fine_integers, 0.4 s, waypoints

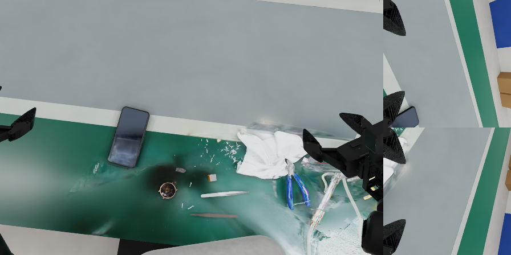R 426 -253 165, 65 39 -65, 52 -85 0, 92. L 372 451 211, 74 -29 -60, -39 -92 -3, 92. Camera 202 28 1003, 19 3 -98, 14 -99 0
42556,-25285,16532,-25639,-7196,-11892,9240,37189,45066,21068,26307,-5543,13220,9240

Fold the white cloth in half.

41255,-22857,8650,-26129,-9488,-8776,9240,37189,45065,21068,26307,-5543,13220,9240
